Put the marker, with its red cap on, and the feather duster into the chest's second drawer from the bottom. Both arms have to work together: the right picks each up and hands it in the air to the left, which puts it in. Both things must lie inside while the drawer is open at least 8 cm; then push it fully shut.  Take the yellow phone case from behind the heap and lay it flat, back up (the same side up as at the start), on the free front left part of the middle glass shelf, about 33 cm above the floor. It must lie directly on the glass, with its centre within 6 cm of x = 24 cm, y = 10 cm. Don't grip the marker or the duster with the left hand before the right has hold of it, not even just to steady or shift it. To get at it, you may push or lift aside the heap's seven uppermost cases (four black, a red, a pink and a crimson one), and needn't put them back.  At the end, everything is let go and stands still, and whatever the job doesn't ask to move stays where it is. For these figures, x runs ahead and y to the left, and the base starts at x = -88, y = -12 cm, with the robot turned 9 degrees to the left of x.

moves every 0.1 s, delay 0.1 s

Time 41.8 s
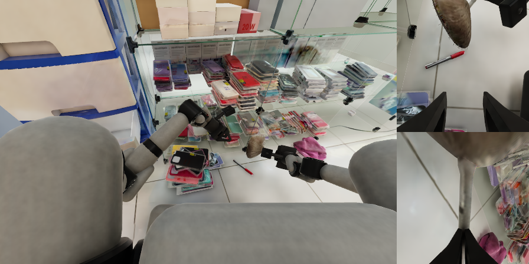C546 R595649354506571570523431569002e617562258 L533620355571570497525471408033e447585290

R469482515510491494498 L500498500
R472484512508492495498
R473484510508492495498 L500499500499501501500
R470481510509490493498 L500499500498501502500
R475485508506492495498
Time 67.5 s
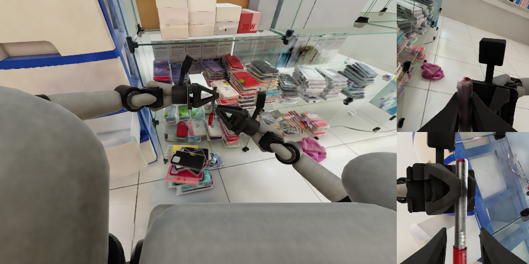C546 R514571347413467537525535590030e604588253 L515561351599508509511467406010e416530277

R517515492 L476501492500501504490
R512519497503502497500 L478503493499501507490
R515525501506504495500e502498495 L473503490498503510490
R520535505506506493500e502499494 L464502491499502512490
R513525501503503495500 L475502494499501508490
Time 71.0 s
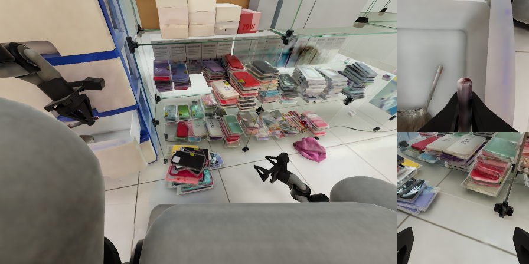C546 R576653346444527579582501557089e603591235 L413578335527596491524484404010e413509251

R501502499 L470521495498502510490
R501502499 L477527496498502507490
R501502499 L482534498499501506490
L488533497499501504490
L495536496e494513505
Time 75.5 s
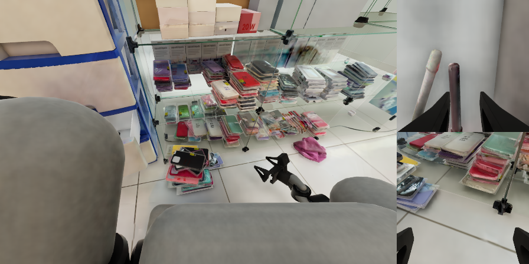C546 R576654346445528579582501557089e603592235 L401622332512598487522485404027e409526261

L496439503
L497440503
L496447498503500499472
L494454492505499498472
L489467480507498495487
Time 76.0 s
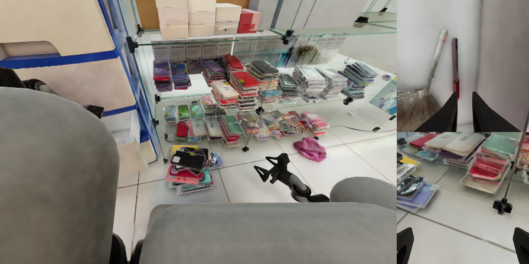C546 R576654346445528579582501557089e603592235 L398595332512599491523488403007e411513253

L488478472509498493500
L484490467511496493500
L484496467512496492500
L487497474510497494500
L484497473510496494500
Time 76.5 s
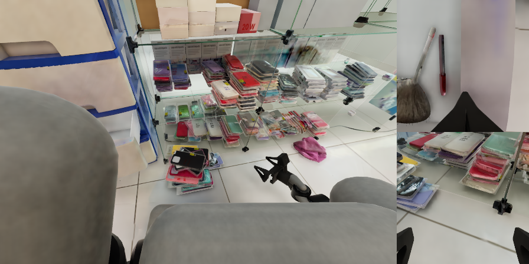C546 R576654346445528579582501557090e603592235 L395588319525597506524500403000e415504240

L487498471512497492500
L486499474509496494500
L488501478511495495500
L492505479514495493500
L493511477514493493500
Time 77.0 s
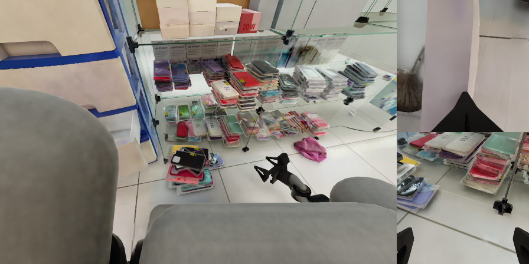C546 R576654346445528579582501557090e603592235 L389588306537589529531518406000e418501234

L495511485515491494500
L504514495515490495500
L507518500514489496500
L511518506514491497500
L513519509513491497500
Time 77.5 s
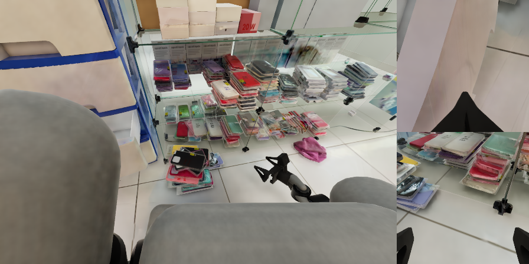C546 R576654346445528579582501557090e603592234 L388595300535573558549538422000e418504234

L509515518510493497500
L505512523507496497500
L498507532504498499500
L493503536
L494499527
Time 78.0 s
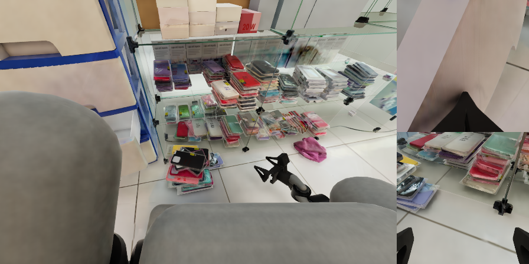C546 R576654346445528579582501557090e603592234 L391601310533563570557546432000e414509240

L494499527
L492499532
L493498530
L493498529
L492499533
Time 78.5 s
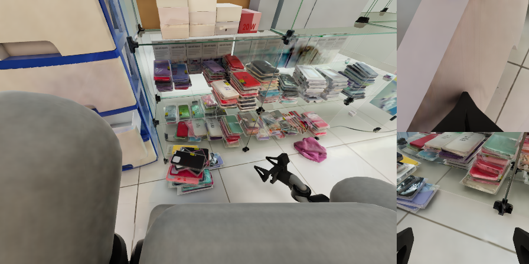C546 R576654346445528579582501557090e603592235 L388601322532563571558546433000e412513244

L493498530
L494499528
L492499534
L493498530
L495498526
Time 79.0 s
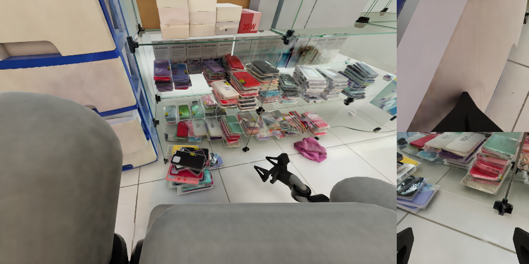C546 R576654346445528579582501557090e603592235 L384601337532564570557546432000e410518252

L494499529
L493498531
L495498525
L496498520
L496498519
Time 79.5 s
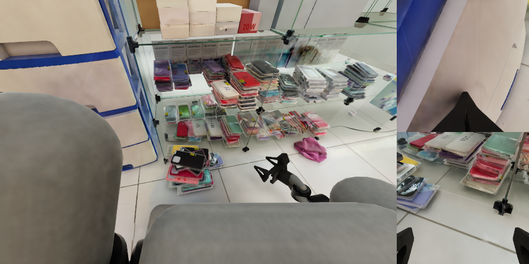C546 R576654346445528579582501557090e603592235 L381601348532564570557546432000e410523257

L498498512
L499498506
L503498489
L506498476
L505500468
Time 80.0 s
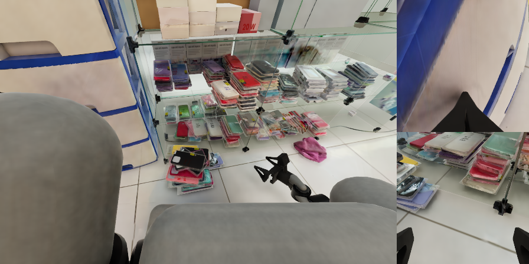C546 R576654346445528579582501557090e603592235 L382602348533564570557546432000e410524258

L501497480
L502497485501500500540
L505497485501500500540
L505499483500500500530
L502497487501500501510
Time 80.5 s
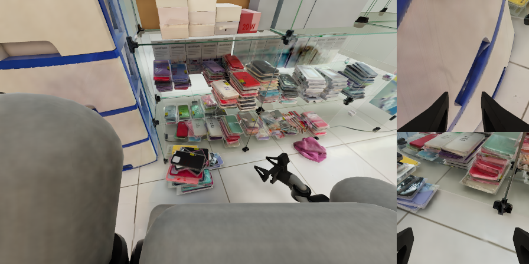C546 R576654346445528579582501557090e603592235 L384602337532564570558545432034e410519252

L502497491
L503499492
L503499493
L502498493
L502499492
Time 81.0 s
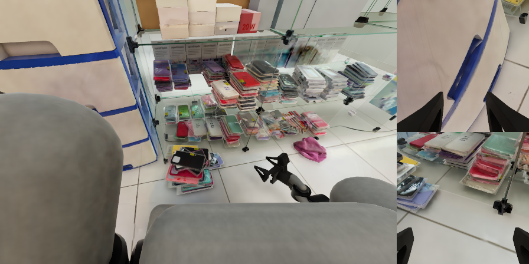C546 R576654346445528579582501557090e603592235 L385602333532564570558546433039e411517250

L502499493
L501499496
L501498499
hold
hold
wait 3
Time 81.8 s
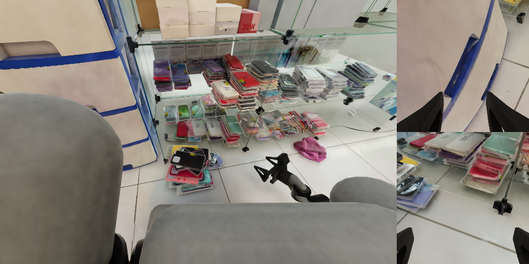C546 R576654346445528579582501557090e603592235 L385602331532563571558546433039e411516248

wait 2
B500497505
B501495511
B501492515
B501491518
B501491518
B501490519
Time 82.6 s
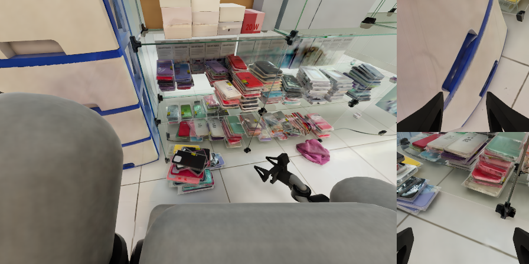C546 R576653345444528578582501558090e604591234 L386601328531563571559546433039e412515246

B501490519
B501490519
B501490518
B501490518
B501490518
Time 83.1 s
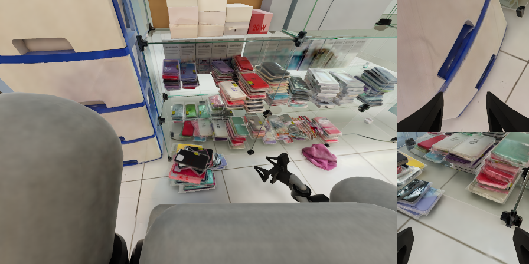C546 R576653345444528578582501558090e604591234 L386601328531563571559546433039e412515246

B501490518
B501490519
B501490519
B501491518
B501491518
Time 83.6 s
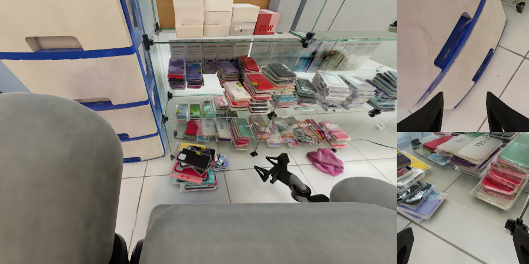C546 R576652346444528578581501558090e605590235 L385600328531563571559546434039e413514246

B501491518
B501490518
B501490519
B502490519
B502490519
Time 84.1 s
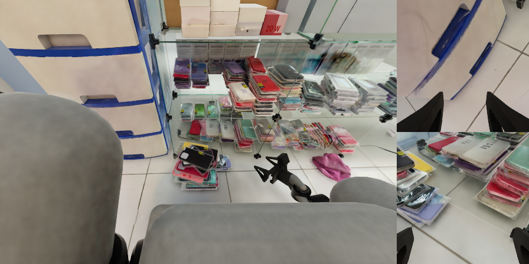C546 R579651347444528578582501558090e606589236 L388599330531563571559546433039e415513248

B502490518
B502490518
B502490518
B502490518
B502490518
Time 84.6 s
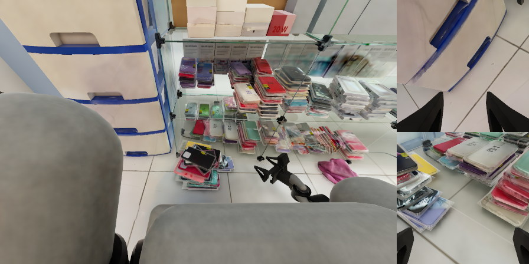C546 R575651343444528578582501558090e603588232 L384598327531563571559546433039e411513245

B502490519
B502490519
B502490519
B503490518
B503490518
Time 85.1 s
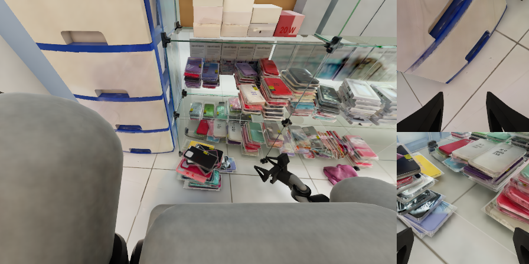C546 R573656344443528577581501559090e603593234 L383603325530563571560546434039e411518243

B503490518
B502490518
B502490519
B502490519
B502490519
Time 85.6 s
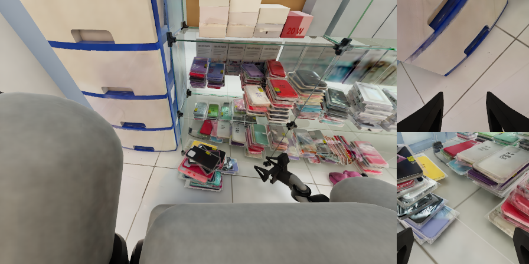C546 R578653343445528578582501557090e605591232 L387600327531563571558546433039e413515245

B502490518
B502491518
B502491518
B502490519
B502490519
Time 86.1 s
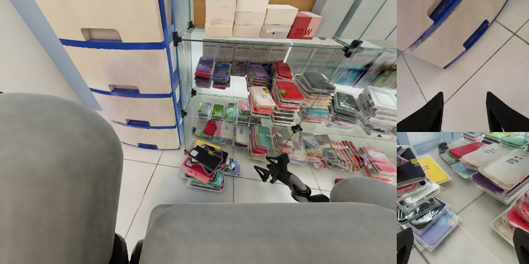C546 R580652343445528579582501557090e606590232 L389599328532563571558546433039e414514246

B502490518
B502490518
B502490518
B502490518
B502490519
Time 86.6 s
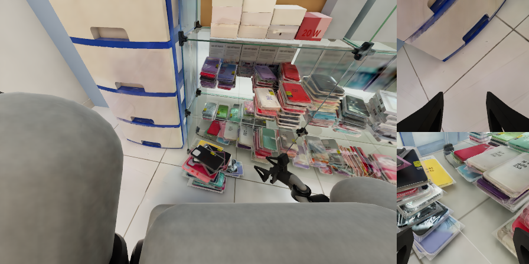C546 R578654344444528578582501558090e605591233 L387601327531563571559546433039e414516245

B502490519
B502490519
B502490518
B502490518
B502490518
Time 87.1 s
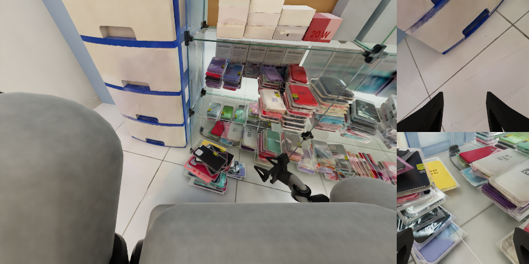C546 R577655343444528578582501558090e605593232 L386603326531563571559546433039e413517244

B502490518
B502490519
B502490519
B502490519
B502490518
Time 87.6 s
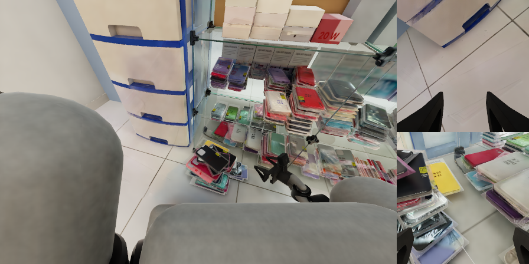C547 R576655344445528578582501558090e604593233 L386602328531563571558546433039e412517246

B502490518
B502490518
B502490518
B502490518
B502490519
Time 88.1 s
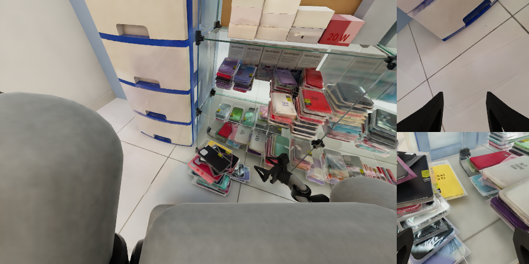C546 R578652345445528578582501557090e606590233 L388600328531563571558546433039e414514246

B501490519
B501490519
B501489518
B502489518
B502489518
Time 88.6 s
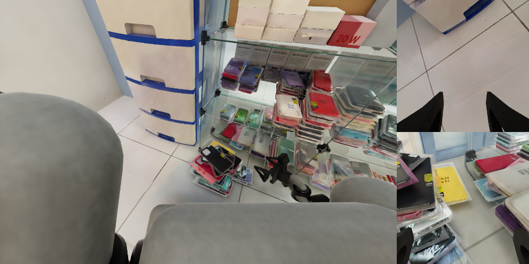C546 R578652345445528578582501557090e606590233 L388600328531563571558546433039e414514246

B502490518
B502490519
B502490519
B502490519
B502490518
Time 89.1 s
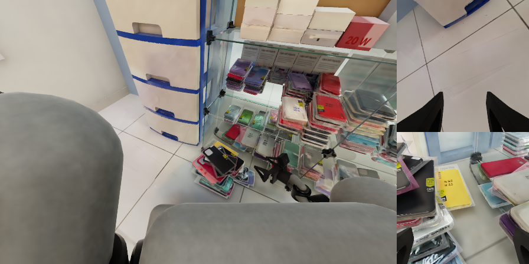C546 R575655346444528578582501558090e603592235 L384602329531563571559546433039e411517247

B501490518
B501490518
B501490518
B502490519
B502490519
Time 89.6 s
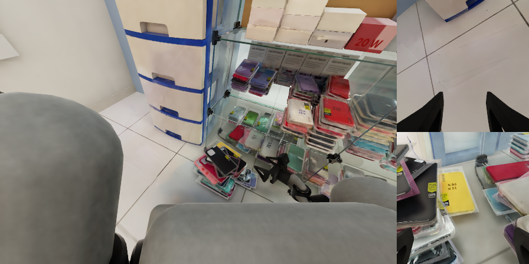C547 R576655343444528578582501558090e604592232 L386602326531563571559546433039e412517244

B502489519
B502489519
B501489518
B501490518
B501490518
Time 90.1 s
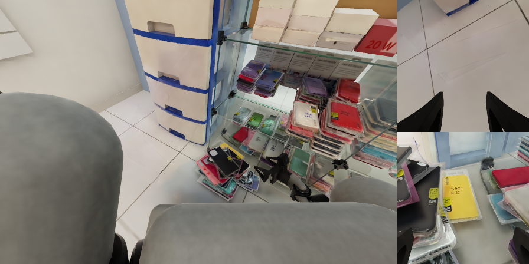C546 R577650346444528578581501558090e606588235 L387597328531563571559546434039e414512246

B502490518
B502490518
B502490518
B501490519
B501490519
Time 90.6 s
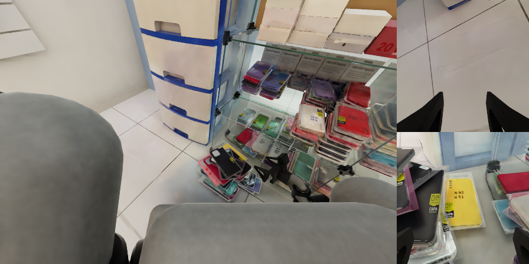C547 R578654343444528578582501558090e605592232 L387602326531563571559546433039e414516244

B501492513
B501494507
hold
hold
hold
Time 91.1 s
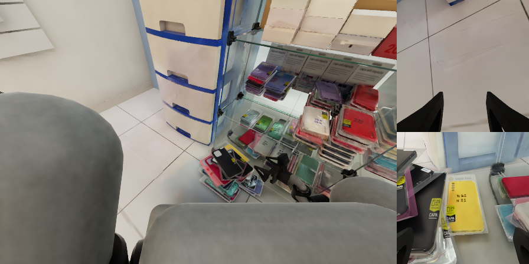C547 R578654343445528579582501557090e605592232 L387602327531563571558546433039e413516245

hold
R496505506499496494460
R492510512498493488460
R492509518498491485460
R493508520498492485467
R493510519498492485483
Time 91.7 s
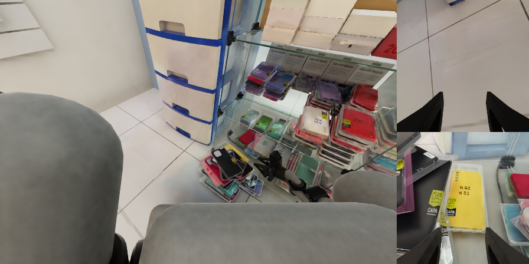C547 R575659346443540571575490566033e606591237 L387602327531563571558546433039e413516245

R492510518498491485495
R492510518498491486500
R491508519497492486500
R488509521495494488500
R486510522494495490500
